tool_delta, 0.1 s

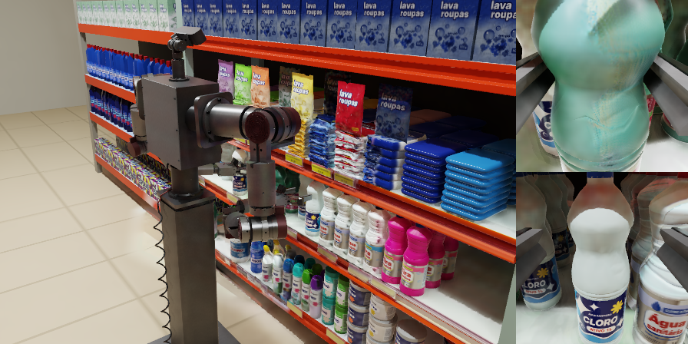R 177 690 1649, 78 9 63, 63 1 -78, 78. L -2 719 2023, 93 10 34, 35 0 -94, 64. Camera 892, 0 34 94, 100 0 0

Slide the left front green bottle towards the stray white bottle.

R500500500500500500501 L501492499505500499460
